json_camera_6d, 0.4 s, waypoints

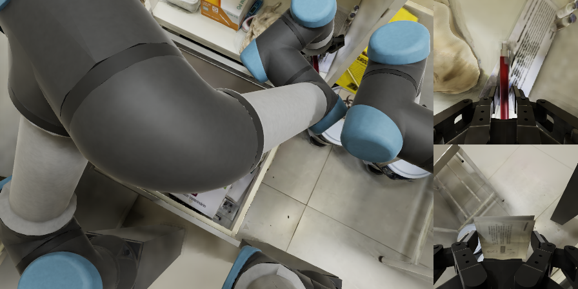R 365 9 648, 39 53 76, -90 38 20, 71. L 258 -236 802, 32 3 95, 95 -6 -31, 22. Camera 758, 0 -23 -97
{"right": {"position": [0.365, 0.009, 0.648], "rotation": [0.182, 0.762, -0.621, -0.904, 0.378, 0.199], "gripper": 0.071}, "left": {"position": [0.258, -0.236, 0.802], "rotation": [-0.053, -0.997, 0.047, 0.947, -0.065, -0.314], "gripper": 0.022}}

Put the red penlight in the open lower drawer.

{"right": {"position": [0.365, 0.008, 0.648], "rotation": [0.183, 0.762, -0.621, -0.904, 0.378, 0.199], "gripper": 0.060}, "left": {"position": [0.261, -0.233, 0.812], "rotation": [-0.053, -0.997, 0.051, 0.948, -0.066, -0.313], "gripper": 0.022}}
